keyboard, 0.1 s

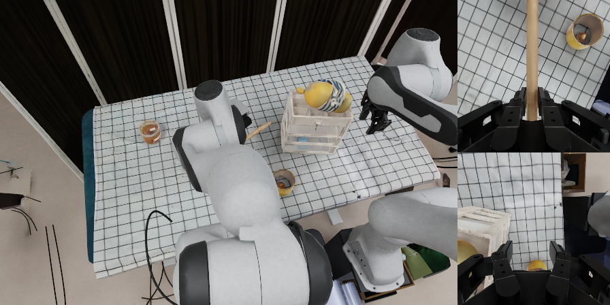R 446 799 583, -1 100 -5, 14 -4 -99, 51. L 3 875 535, 15 98 11, 62 -1 -78, 14. Camera 1106, 0 86 51, 100 0 0

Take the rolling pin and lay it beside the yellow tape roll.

R> a10 r5 s8 q1 j1 x1 L> d13 r5 s4 e3 x14
